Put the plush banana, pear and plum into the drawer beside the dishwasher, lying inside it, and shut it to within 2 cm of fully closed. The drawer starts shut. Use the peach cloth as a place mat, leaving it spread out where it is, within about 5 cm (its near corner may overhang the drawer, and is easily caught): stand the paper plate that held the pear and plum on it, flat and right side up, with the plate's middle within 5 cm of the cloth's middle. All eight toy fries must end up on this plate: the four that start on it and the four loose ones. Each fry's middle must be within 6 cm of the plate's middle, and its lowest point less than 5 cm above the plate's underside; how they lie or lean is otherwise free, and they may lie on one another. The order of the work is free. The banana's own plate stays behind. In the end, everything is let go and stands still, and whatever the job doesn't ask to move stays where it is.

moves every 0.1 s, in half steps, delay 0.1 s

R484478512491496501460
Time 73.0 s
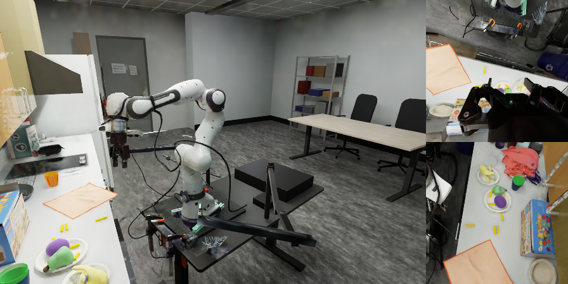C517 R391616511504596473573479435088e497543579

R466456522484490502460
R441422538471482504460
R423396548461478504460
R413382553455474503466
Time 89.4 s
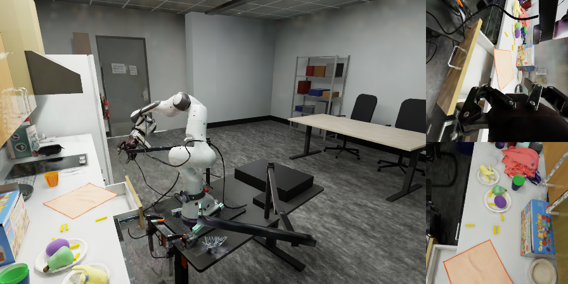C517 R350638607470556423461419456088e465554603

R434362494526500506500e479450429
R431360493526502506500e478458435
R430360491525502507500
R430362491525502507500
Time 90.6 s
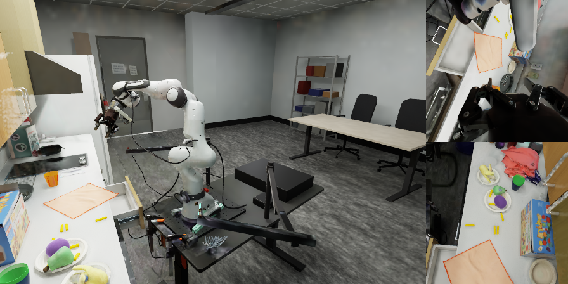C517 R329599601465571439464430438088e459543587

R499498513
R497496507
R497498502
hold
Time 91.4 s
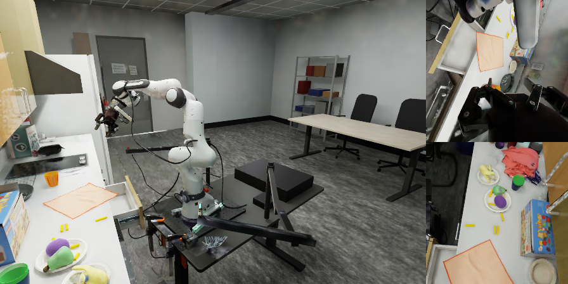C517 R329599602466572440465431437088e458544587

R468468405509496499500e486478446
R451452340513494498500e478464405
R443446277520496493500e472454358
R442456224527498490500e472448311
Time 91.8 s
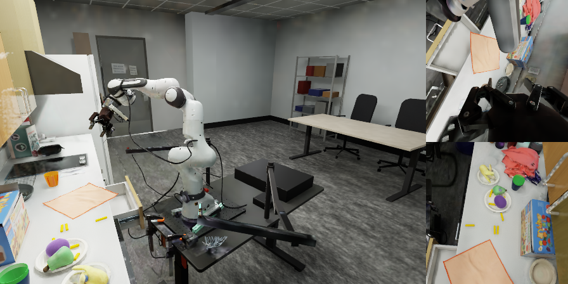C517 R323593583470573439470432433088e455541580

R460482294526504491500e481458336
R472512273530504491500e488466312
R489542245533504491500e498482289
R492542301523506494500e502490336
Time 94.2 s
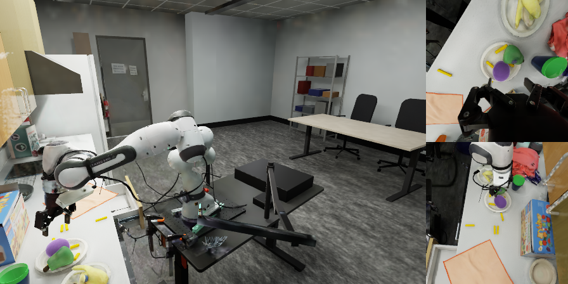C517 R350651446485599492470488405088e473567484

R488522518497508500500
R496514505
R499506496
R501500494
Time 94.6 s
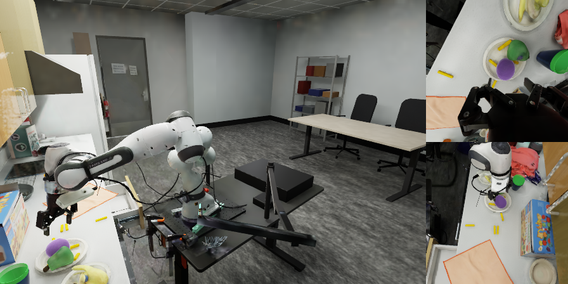C517 R348654449485598491466487407088e472567484

R501498494
R500496497
R500496497
R500496497
R500496497
R500496497
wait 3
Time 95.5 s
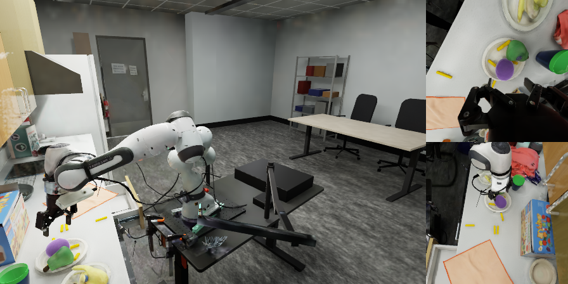C517 R348654448484598491466486407088e472567484

hold
R502524496
R501550492502502499500
R499570491
R490576497
R482572506
R479560508
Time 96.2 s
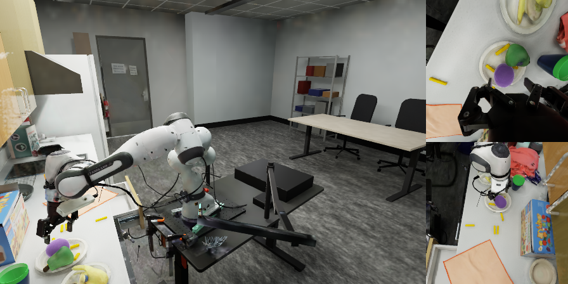C517 R349663446486599490465486407088e471569482

R479550508
R482534506
R481528504
R482526503
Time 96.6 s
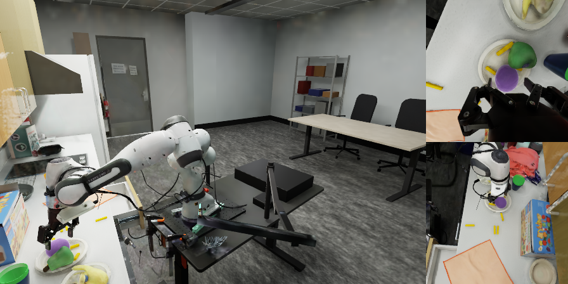C517 R349668446486599491464486408088e470571481

R482530503
R481532504
R482534506
R482530506
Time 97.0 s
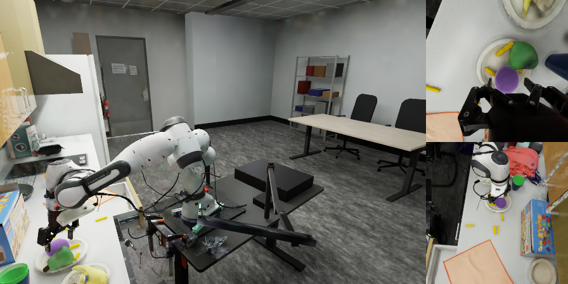C517 R348670446486599491463486408088e469572480

R482524506
R482518506
R483514507
R485514506
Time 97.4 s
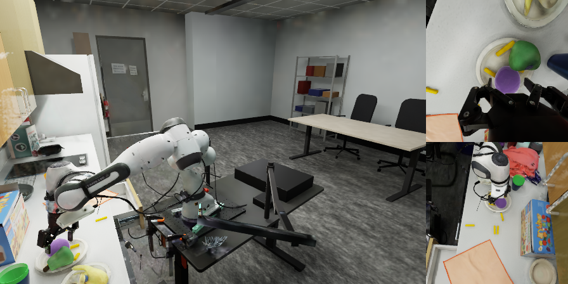C517 R348672446486599491463486408088e468573479

R485514506
R486514505
R491510504
R494506502
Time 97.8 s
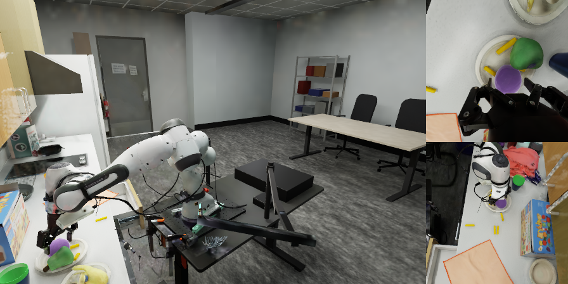C517 R347673446485599492464487407088e468574479

hold
hold
R502496499
R503496500
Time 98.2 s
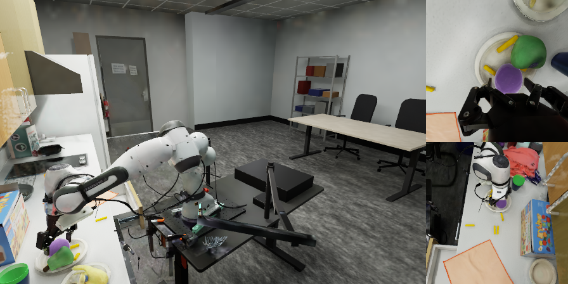C517 R346674446485599492465487407088e467576478

R503496500
R503496500
R503498500
R503498500
R503498500
R503498500
R503498500497502500460
R503498500497502500460
R504498502499502498460
R504498502499500498460
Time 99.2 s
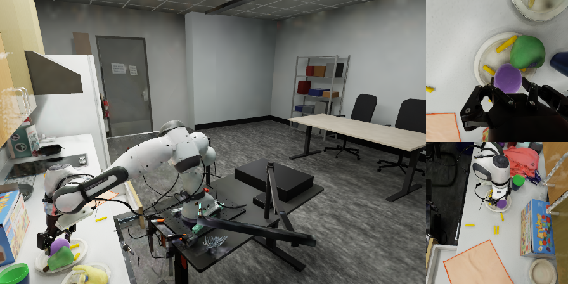C517 R346674446484598492465487407072e467576478

R504498502499500498460
R505498504499500498460
R504500502500500500460
R504500502500500500460
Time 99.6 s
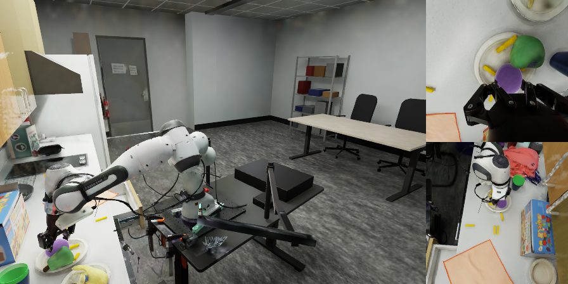C517 R346673446485598491464486408060e467575479

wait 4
R506482501
R507464503
R509444506
R513432508
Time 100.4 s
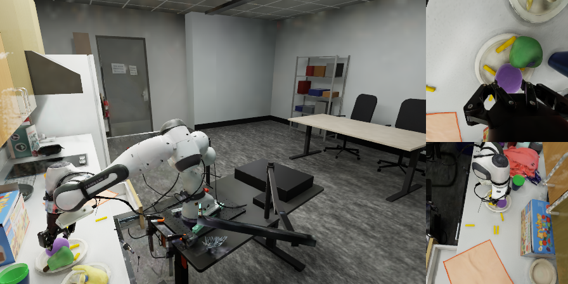C517 R346670446483598491465485408060e469574479

R517424517
R521420522501498494490
R516430546497492490490
R512444565492486486490
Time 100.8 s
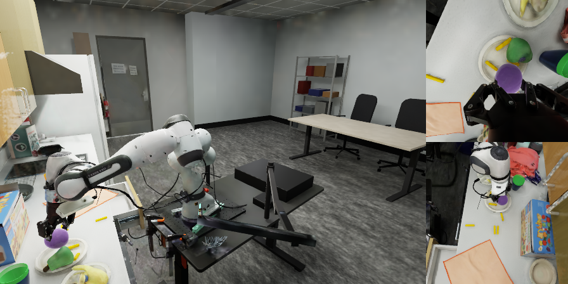C517 R347661448483598490466484407060e471569482

R506466587489480481490
R501480598485476479490
R497486598484472477490
R496488570487478482490
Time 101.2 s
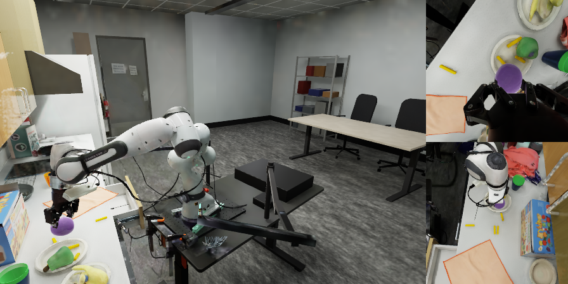C517 R346656462492598483474481405060e467561488

R495486565486478483490
R495488565486476483490
R493490576484472482490
R494492561489478485490
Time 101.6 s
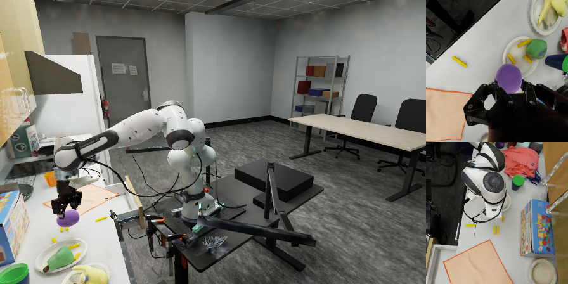C517 R345656473502597475484475405060e459556495

R491488566487478485490
R490486569487476485490
R487486578486474483490
R484486563489480485490
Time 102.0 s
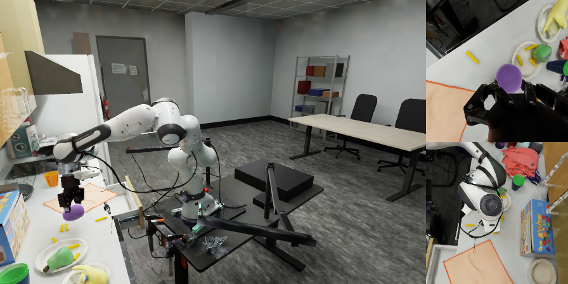C517 R345656484511594468492469405060e451554501

R483484569489480485490
R485484575491478484490
R486488584493476483490
R485490572495480486490
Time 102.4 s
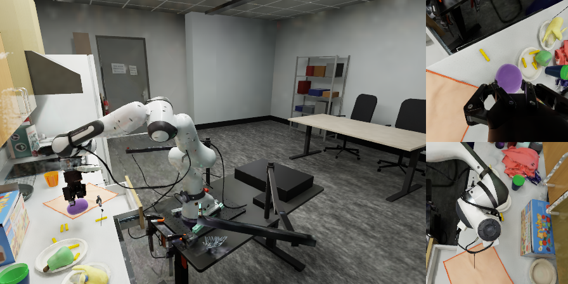C517 R344656494519591463498462407060e443553505

R487492578497482485490
R489494584498482484490
R492496595499480481490
R491500583501484484490
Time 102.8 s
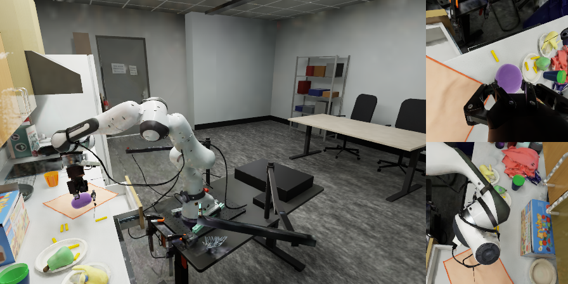C517 R343654506529586459505456411060e434554511

R490506589504486485490
R493510593506484484490
R496512601507482483490
R494514588507486483490
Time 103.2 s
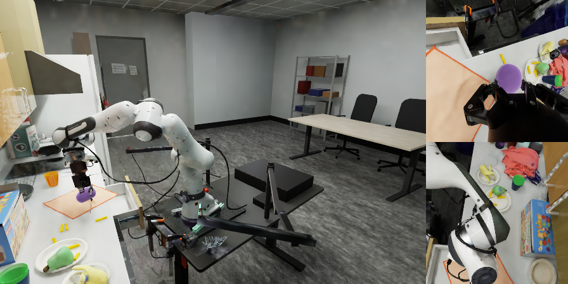C517 R343653516534584458509452413060e428556515

R497514591510488483490
R499514597510488483490
R502514605510486480490
R502512588510488483490
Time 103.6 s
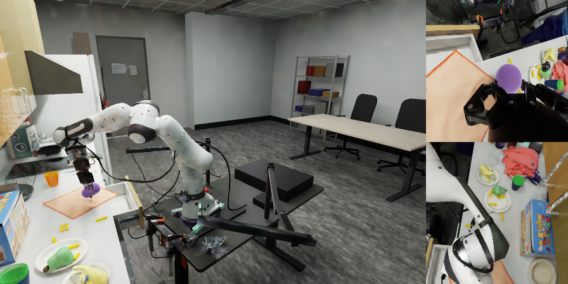C517 R343654529540582459511451413060e422559519

R502514592512490482490
R506514597512490482490
R509514605513490481490
R505512590512492482490
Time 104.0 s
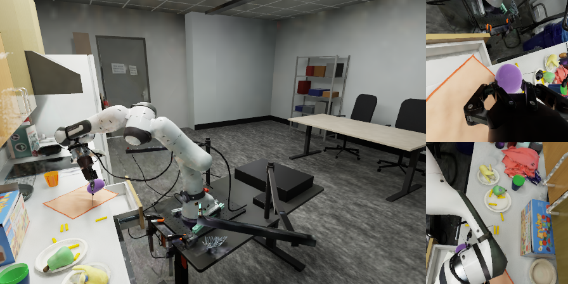C517 R344654541545581462513451414060e416562522

R508512593514494482490
R510514596514494482490
R516514604516494481490
R513512587514494482490
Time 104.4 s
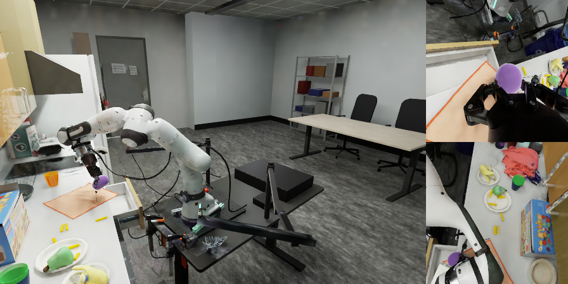C517 R345655553549580465514453413060e412565526

R514516591514496482490
R516518594514496482490
R519520605514496482490
R515518583513496483490
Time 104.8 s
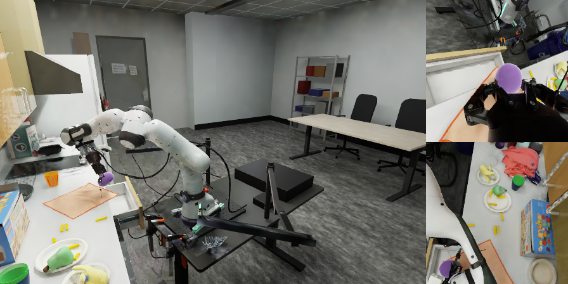C517 R347656565552579468514456411060e409568529

R516526584512498486490
R518534586512496489490
R517536582512496489490
R515552583511498495490
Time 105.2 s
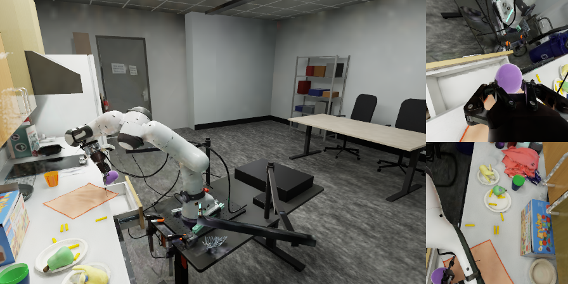C517 R350659575554579470514457411060e406570533

R515566583509498499490
R513560569509500499490
R515574556505502504490
R513586545501502509490
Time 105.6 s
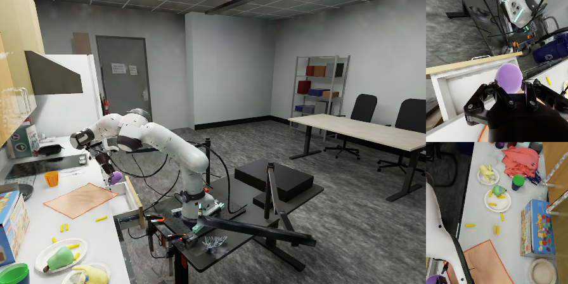C517 R352666586552581472516459410060e404573535

R509576533499504508490
R509584523497504512490
R506594518494506516490
R506576515497506512490
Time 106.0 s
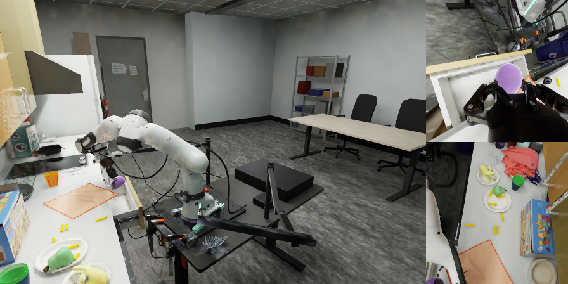C517 R352677588545584470520458411060e403574535

R508574511495506511490
R506574508495506514490
R501574504493506515490
R502574503493506515490
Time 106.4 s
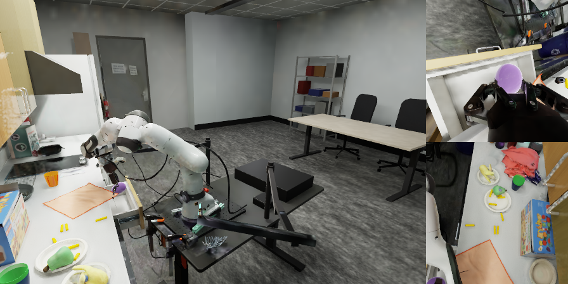C517 R353687588537586466522456413060e403575534

R504572502493506515490
R504570502495506514490
R504570502495506514490
R503568500494506512490
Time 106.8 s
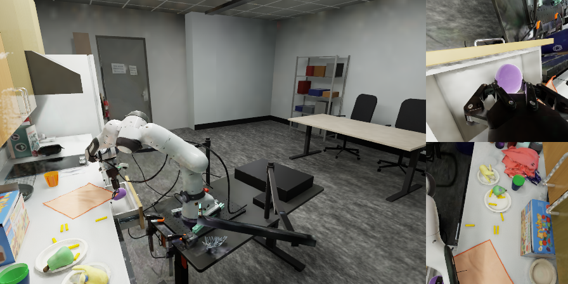C517 R353695585530588462525455415060e402576535

R504554505496506508490
R503550508496506508490
R501546509496506508490
R500546507497504507490
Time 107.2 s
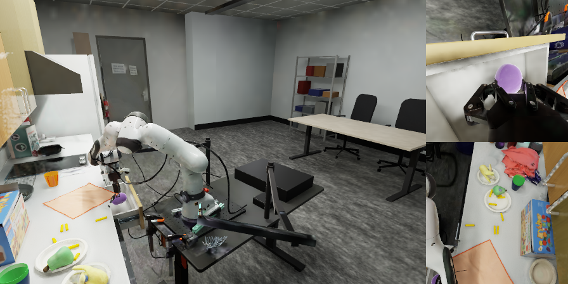C517 R353701583525588459527453416060e402576535

R503540510499504506490
R503538510500504503490
R503536510500504503490
R501536512498504504490
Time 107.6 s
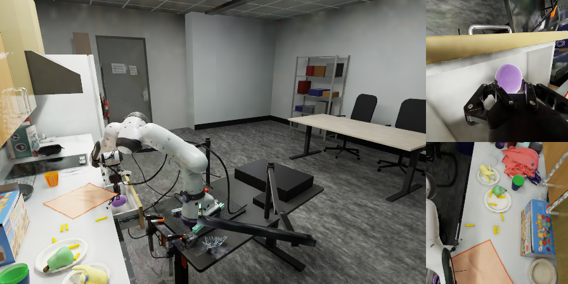C517 R353704582521588457529452417060e402577535

R502538513498506504490
R502538513498506504490
R504534516
R504528516
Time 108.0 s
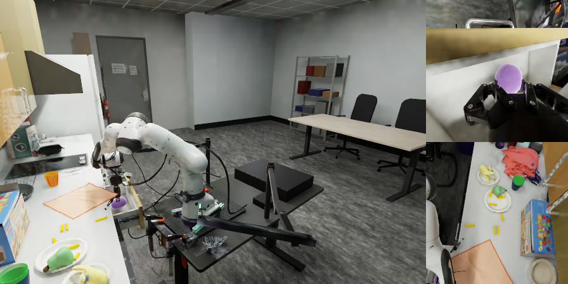C517 R352706581518588455529452417060e401577535

R503524518
R503522518
R503520518
R503520518
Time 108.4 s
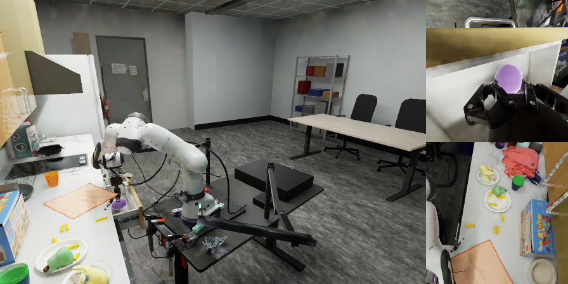C517 R353707581518588455529452418060e401578536

R503518518
R502514513
R497508507
R494502502
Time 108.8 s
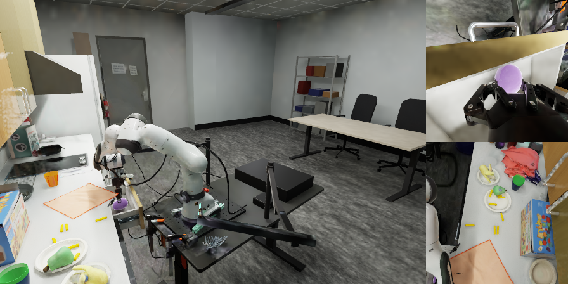C517 R354710583517588455527452417060e400579536

R492498499
R494496499
hold
hold
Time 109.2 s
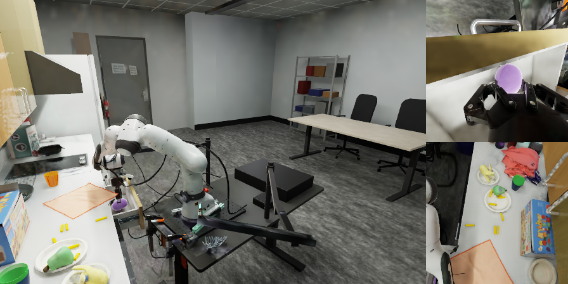C517 R353710583517588456528452417060e400580536

hold
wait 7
R503498498500500500521
R503498498500500500521
R503498498500500500521
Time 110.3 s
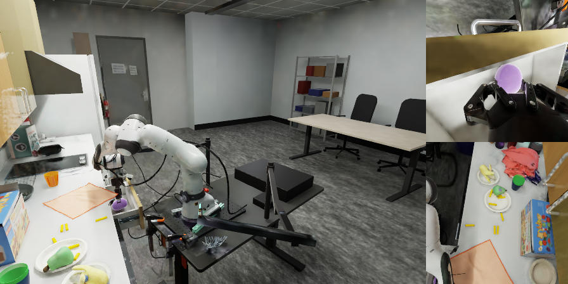C517 R353710583517588456528452417066e400580536

R503498498500500500515
R502498499500500500507
hold
hold
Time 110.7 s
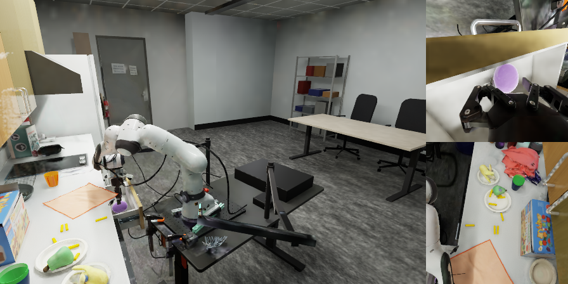C517 R353710583517588455528452417081e400579537

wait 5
R496478508
R493460517
R492442523503496498500
R492432526506492495500
R496434518510488490500
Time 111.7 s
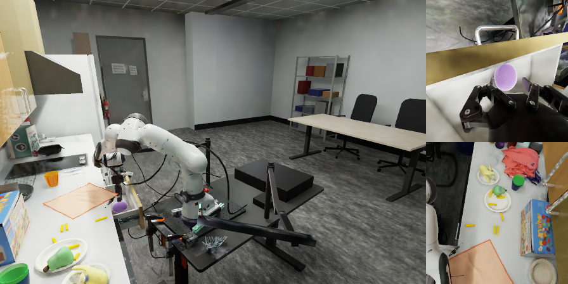C517 R353705586518588456528453416081e401578536

R498442511513486488500
R505452506517484486500
R506458505520482483500
R507460507520482483500
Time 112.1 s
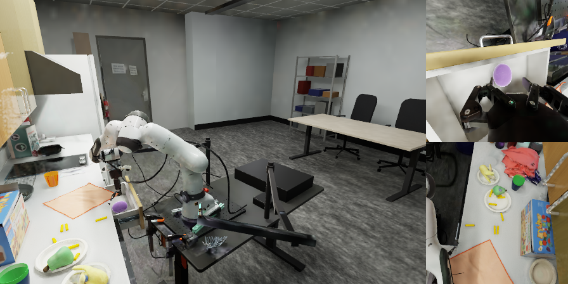C517 R353697588524590463531456415081e403575534

R507458507520480483500
R507454510523480484500
R508452511523480484500
R508446504524480482500
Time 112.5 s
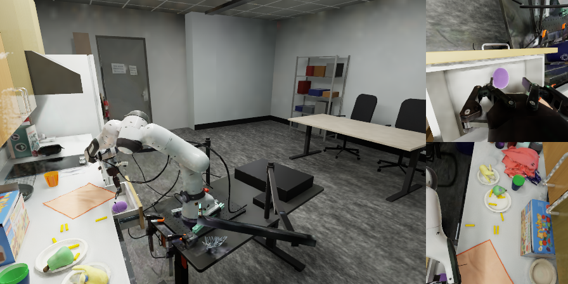C517 R355690589536590476536463414081e405574528

R506440495524478482500
R505436479521480485500
R501434464519480486500
R498438450515484489500
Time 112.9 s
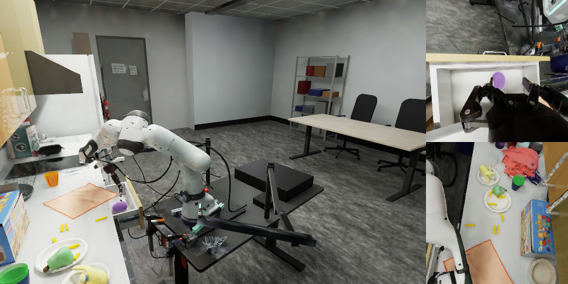C517 R357682588544589488541468415081e408573522

R498440442513488493500
R495446435508492497500
R497448431504494499500
R499454427501496502500
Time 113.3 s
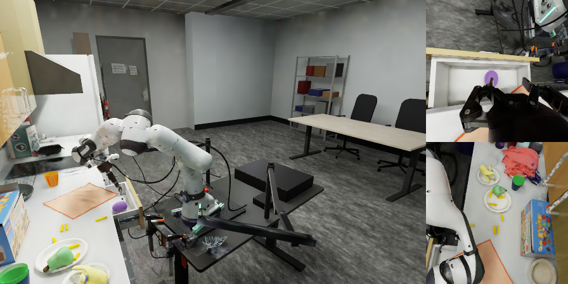C517 R356674577547588496546472416081e414570515

R499456424498498504500
R498458422
R499460420496500505500
R498464415495500506500
